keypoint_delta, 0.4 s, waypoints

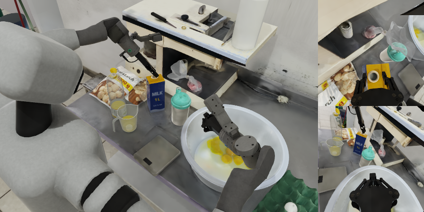R 170 660 602, -29 37 88, 83 -36 43, 0. L -20 720 929, 60 80 -2, 27 -22 -94, 46. Camera 932, 0 71 70, 100 0 0

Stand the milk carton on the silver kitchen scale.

R500500500500500500500500500 L500506499500499496497501505
